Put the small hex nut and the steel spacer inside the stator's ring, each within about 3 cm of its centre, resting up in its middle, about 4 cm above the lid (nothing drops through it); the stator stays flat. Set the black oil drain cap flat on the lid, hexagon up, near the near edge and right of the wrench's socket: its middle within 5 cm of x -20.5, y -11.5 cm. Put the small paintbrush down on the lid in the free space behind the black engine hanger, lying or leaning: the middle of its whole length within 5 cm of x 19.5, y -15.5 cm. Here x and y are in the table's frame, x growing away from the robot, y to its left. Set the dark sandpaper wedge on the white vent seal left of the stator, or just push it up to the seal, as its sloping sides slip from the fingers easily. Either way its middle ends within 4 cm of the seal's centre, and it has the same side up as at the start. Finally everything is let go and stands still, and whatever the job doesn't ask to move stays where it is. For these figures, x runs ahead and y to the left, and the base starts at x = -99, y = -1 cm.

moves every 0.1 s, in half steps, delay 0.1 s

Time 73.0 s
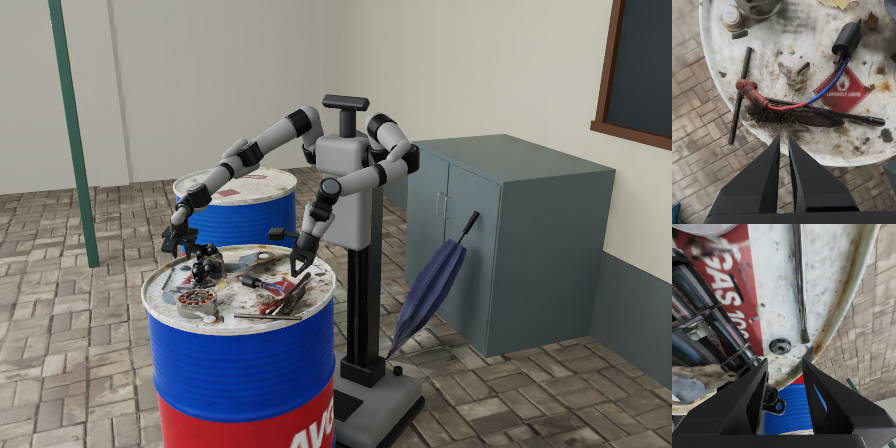C520 R374696699495599515401492514042e426620749 L470680634463593505511499599010e552608685

R503504501e509490492
hold
R501494494
R502496496
hold
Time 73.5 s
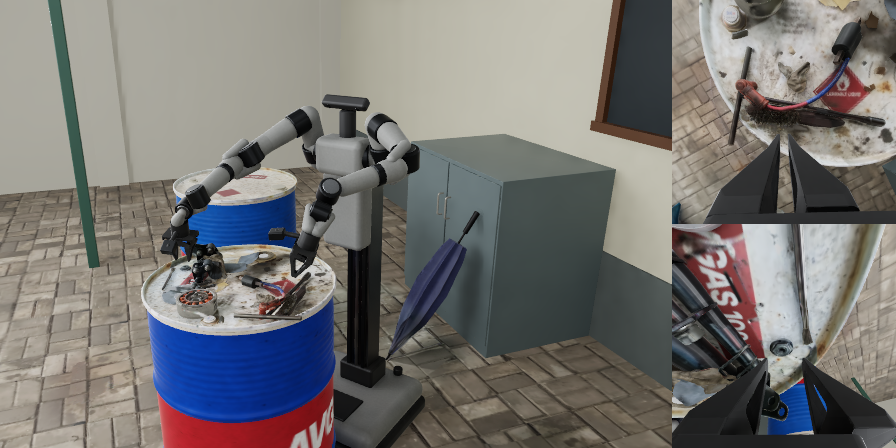C520 R374697700496599516402493517042e427620748 L470680634463593505511499599010e552608685

hold
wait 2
R500504500503490498500
R502506499506480494500
R503506501507478493500
R499504503507480496500
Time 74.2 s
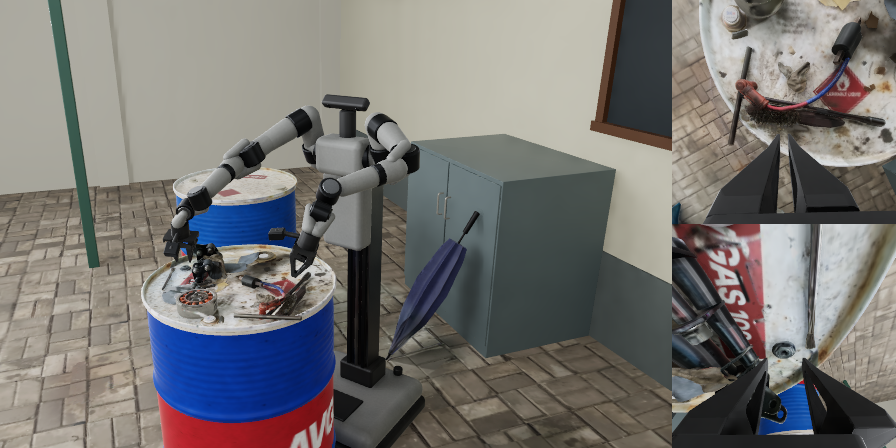C520 R375698699497598518400496506042e427620748 L470680634463593505511499599010e552608685

R499508503509476496500
R499512503510470493500
R498514501508476494500
R498514504507484496500
R497514507505490497500
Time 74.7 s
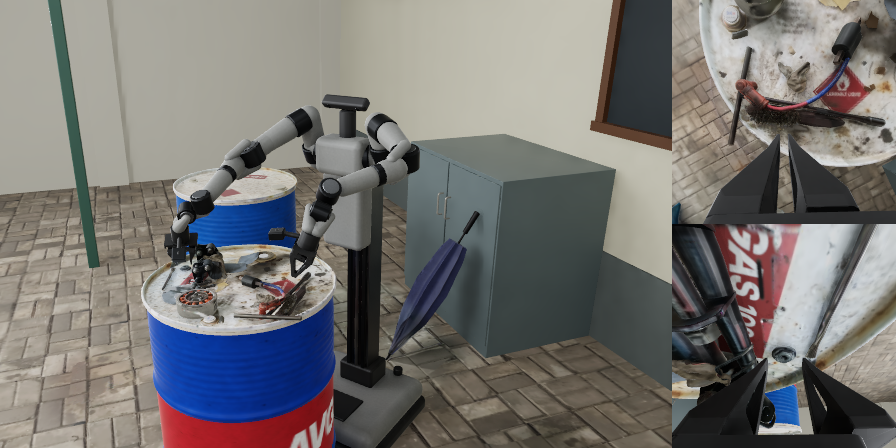C520 R375700699496597524401500484042e428620748 L470680634463593505511499599010e552608685

R501516504
R502518506
R502520506
R501516504e508506490
R499514503
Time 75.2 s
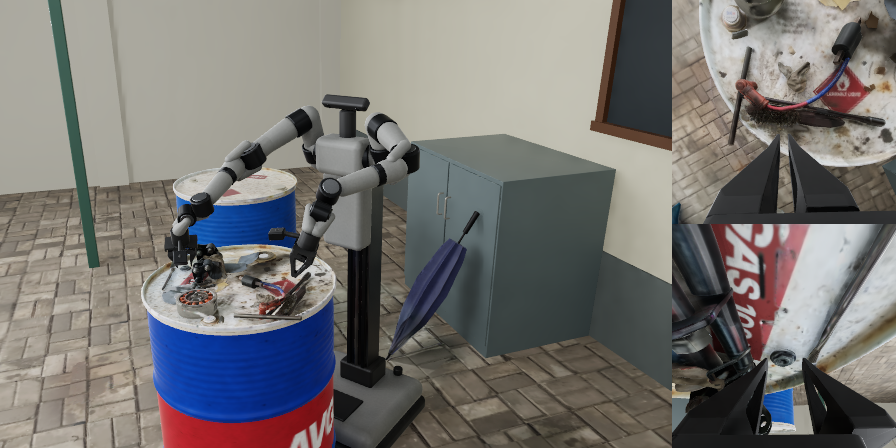C520 R375703699496597525402501481042e428621747 L470680634463593505511499599010e552608685

R501512502
R498512501
R500512500
R499514503
R499514503
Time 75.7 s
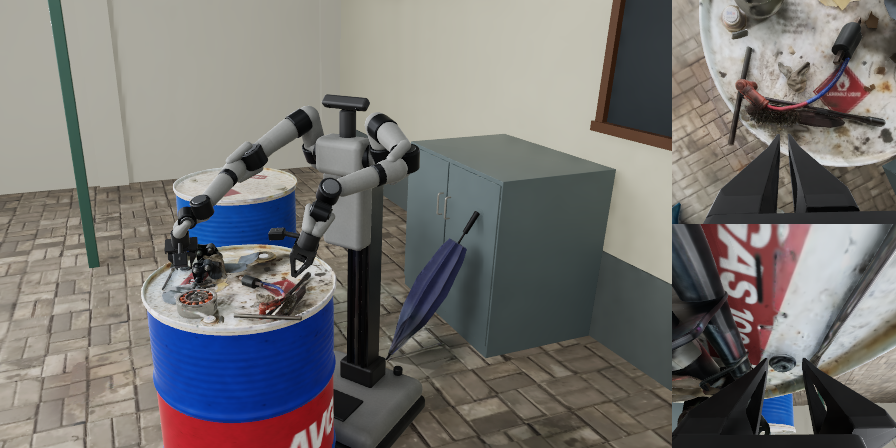C520 R375705699496597525402501480042e429622746 L470680634463593505511499599010e552608685

R499514503
R499510503
R499508503
R498506501
R498504501
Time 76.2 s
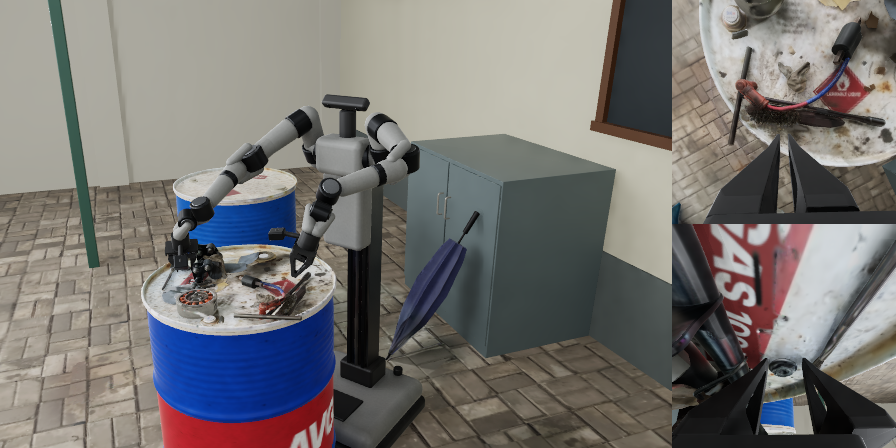C520 R375706699496597525402501480042e430623746 L470680634463593505511499599010e552608685

R499504503
R499504503
R499504503
R501504502
R499504503
R499502506
R499500510
R499500510500500500495
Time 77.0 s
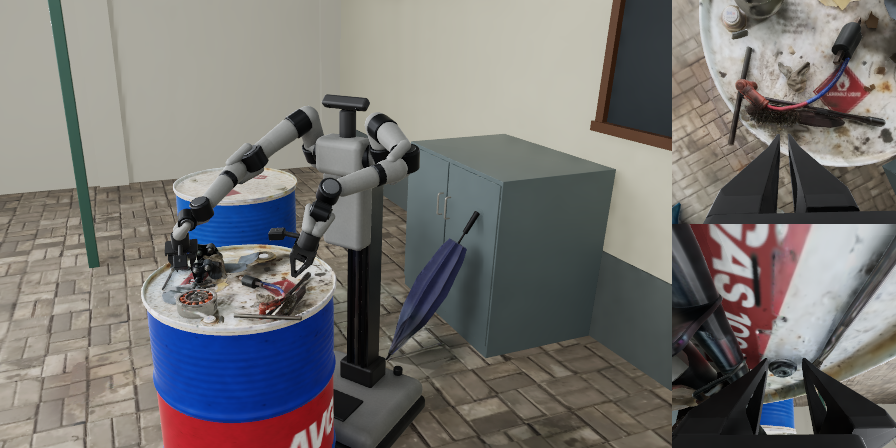C520 R375706699496597524402501480042e430623746 L470680634463593505511499599010e552608685

R500500507503502501495
R499500506503502501490
R501500504502502499490
R504500499501500497490
R504500499501500497495
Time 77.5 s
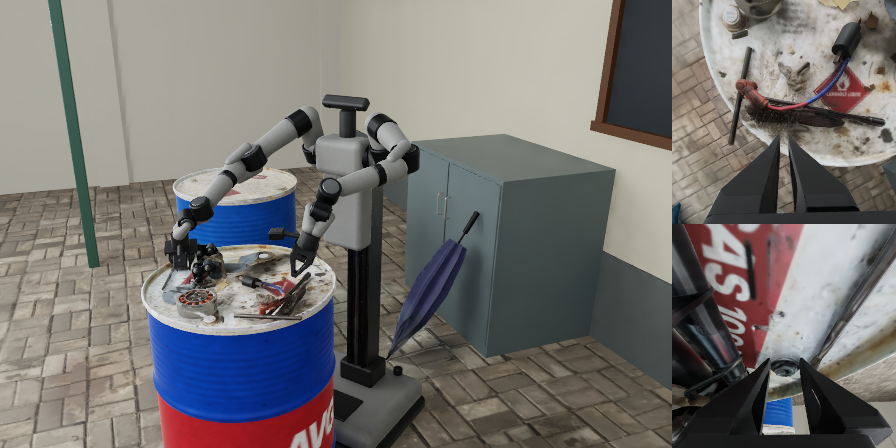C520 R374706700495597525402500480035e429623747 L470680634463593505511499599010e552608685

R503500501499502498495
R503486498500500500495
R502472496500500500505
R501448487493500500500
R499428477486500500500
